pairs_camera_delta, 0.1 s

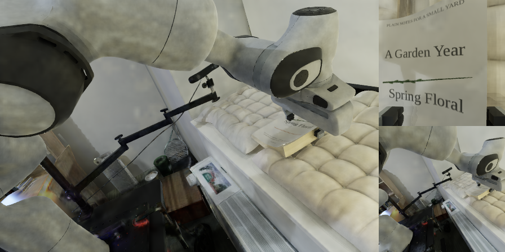R 306 -5 543, 29 71 63, 43 50 -76, 77. Camera 445, -39 -81 -43

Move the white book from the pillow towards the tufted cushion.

position x=-2 y=-2 z=+16 rotation rx=-1.4 ry=+1.8 rz=+0.3 grip=+1
